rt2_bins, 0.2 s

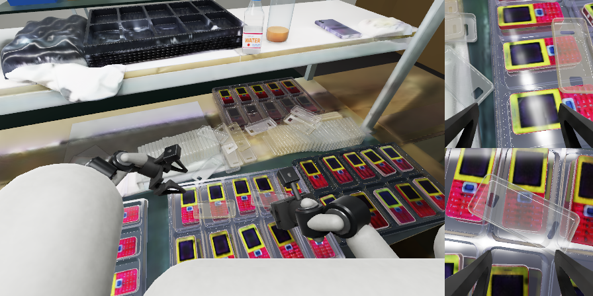R 377 -109 79, 54 20 -82, 34 -94 -1, 60. L 467 181 89, 4 -76 -65, -100 -5 -1, 75. Base. Camera 65 59 646, 70 0 -72, 0 -100 0

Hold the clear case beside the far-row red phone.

0 125 124 129 127 128 125 82 128 127 128 128 129 128 43 128 128 128
